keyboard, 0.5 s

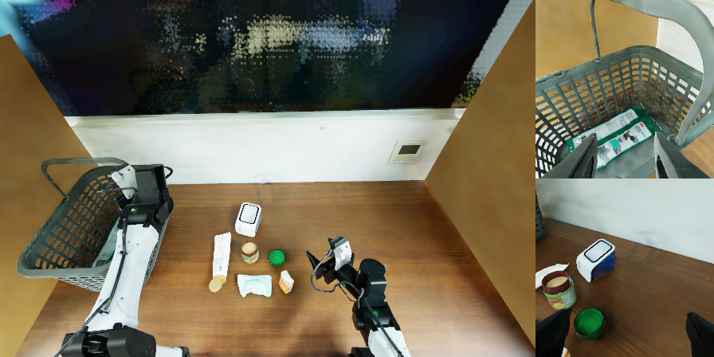R 154 685 344, -51 22 83, 85 1 52, 79. L -422 516 429, -82 34 47, 51 6 86, 43. Camera 894, -1 73 69, 100 2 0

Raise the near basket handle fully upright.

R> z2 L> a75 f8 s107 k5 q16 l9 x9
